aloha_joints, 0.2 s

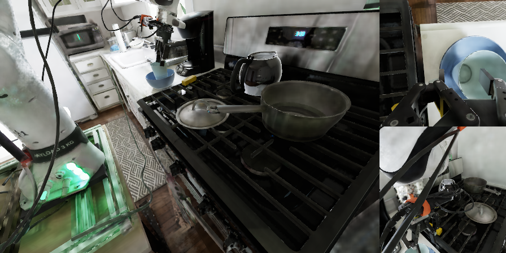R joints 9 21 20 -109 10 114 29, 458 314 143, -36 14 -92, 10 99 11, 56. Camera 157 -472 356, 36 70 -62, 83 -55 -13
[0.158, 0.364, 0.351, -1.899, 0.179, 1.983, 0.503, 0.64]

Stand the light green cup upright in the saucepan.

[0.163, 0.399, 0.347, -1.932, 0.160, 2.074, 0.489, 0.34]
